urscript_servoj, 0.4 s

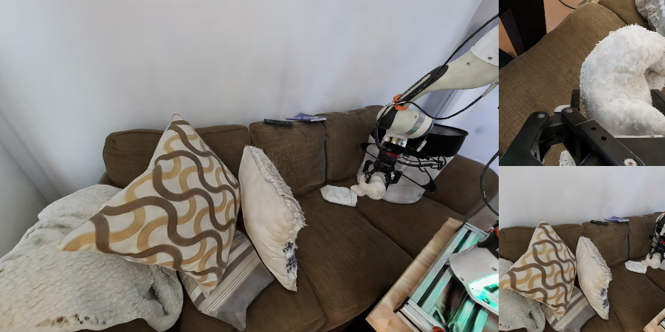R joints -37 30 4 -125 20 117 5, 359 -142 305, -29 59 -75, 83 55 12, 69. Camera 141 673 791, 69 -45 -56, -51 -86 6
servoj([-0.6432, 0.5209, 0.0662, -2.1893, 0.3547, 2.0445, 0.0814])
rq_move(56)

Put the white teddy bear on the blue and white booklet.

servoj([-0.6839, 0.3727, 0.0708, -2.1289, 0.5991, 1.9301, 0.3556])
rq_move(171)
